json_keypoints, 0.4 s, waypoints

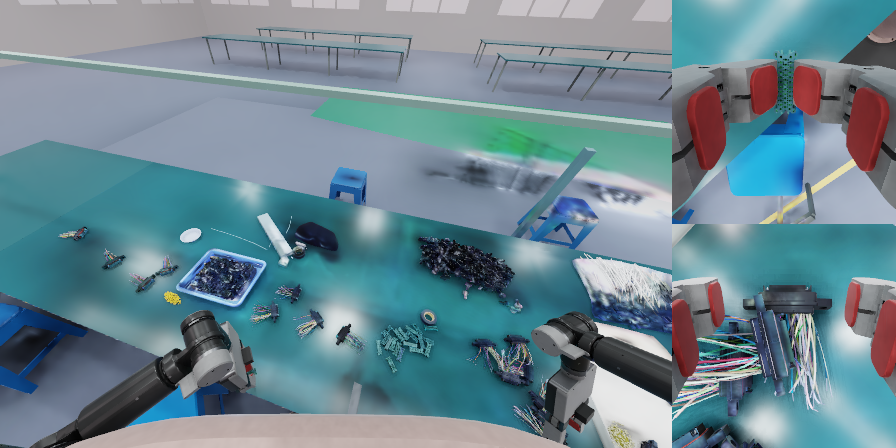R 118 -686 52, -44 -22 -87, -44 90 -1, 106. L 266 266 62, 0 0 -100, -90 -43 0, 14. Base. Camera 80 -2 953, 71 -1 -70, 0 -100 2
{"right": {"points": [170.7, -659.0, 156.0, 145.2, -742.4, 52.2, 90.4, -628.9, 51.0]}, "left": {"points": [265.5, 266.4, 182.4, 250.3, 258.8, 62.4, 280.8, 273.5, 62.4]}, "base": [0.0, 0.0, 0.000]}

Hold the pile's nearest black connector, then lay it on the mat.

{"right": {"points": [166.0, -658.6, 144.9, 140.8, -741.6, 40.8, 85.8, -628.5, 39.9]}, "left": {"points": [265.4, 266.5, 182.4, 250.3, 258.9, 62.4, 280.7, 273.5, 62.4]}}
